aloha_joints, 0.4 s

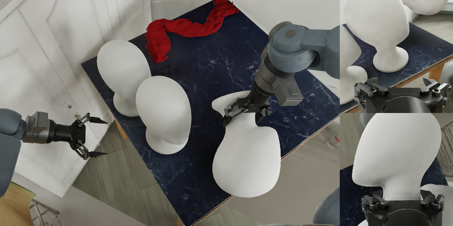R joints -68 -26 26 119 6 40 -51, 313 -306 214, -1 24 -97, 41 89 21, 88. L joints -28 -69 98 -42 -76 -34 78, 536 33 118, -33 -74 -59, -87 48 -11, 102. Camera 135 55 938, 39 -26 -88, -55 -83 0
[-0.481, -1.205, 1.712, -0.738, -1.322, -0.599, 1.362, 0.99, -1.182, -0.458, 0.449, 2.076, 0.104, 0.696, -0.886, 0.85]

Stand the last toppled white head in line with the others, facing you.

[-0.481, -1.205, 1.712, -0.738, -1.322, -0.599, 1.362, 1.00, -1.159, -0.439, 0.449, 2.079, 0.143, 0.692, -0.902, 0.47]
